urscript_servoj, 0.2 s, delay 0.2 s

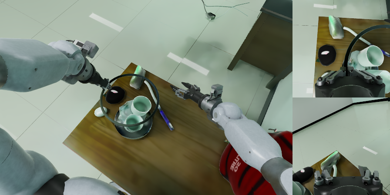R joints -149 -68 85 71 113 -1 -27, 630 114 154, 31 84 -44, 82 -47 -32, 70. L joints 73 84 -5 -123 -158 21 21, 395 321 263, 33 -10 -94, 3 -99 12, 5. Camera 132 -36 980, 38 25 -89, 55 -83 0
servoj([-2.5923, -1.1805, 1.4830, 1.2458, 1.9723, -0.0175, -0.4696]) # right
rq_move(55) # right
servoj([1.2767, 1.4624, -0.0870, -2.1475, -2.7594, 0.3746, 0.3607]) # left
rq_move(240) # left

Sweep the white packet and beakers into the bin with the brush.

rq_move(51) # right
servoj([1.2611, 1.3524, -0.1379, -2.1594, -2.7492, 0.3752, 0.2388]) # left
rq_move(255) # left
